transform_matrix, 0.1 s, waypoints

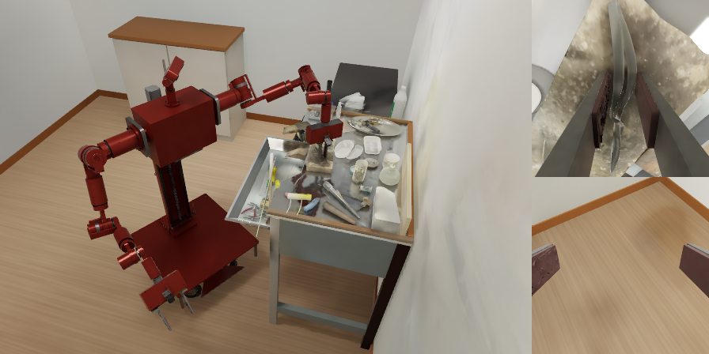R 611 -405 -232, 75 0 -66, 0 -100 1, 94. L 512 481 52, 7 -3 -100, -32 -95 0, 20. Base. Head 47 37. Camera 1384 -649 1142, -56 50 -66, 66 75 0
right matrix: 0.659 0.002 0.752 0.611 0.006 -1.000 -0.002 -0.405 0.752 0.006 -0.659 -0.232; gripper: 0.094
left matrix: 0.944 -0.322 0.066 0.512 -0.321 -0.947 -0.026 0.481 0.071 0.003 -0.997 0.052; gripper: 0.020
base: 0.000 0.000 0.000
head: 0.820 0.645

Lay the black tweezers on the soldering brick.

right matrix: 0.659 0.003 0.752 0.611 0.006 -1.000 -0.002 -0.404 0.752 0.005 -0.659 -0.232
left matrix: 0.945 -0.319 0.067 0.512 -0.317 -0.948 -0.029 0.481 0.072 0.006 -0.997 0.043; gripper: 0.034
head: 0.818 0.645
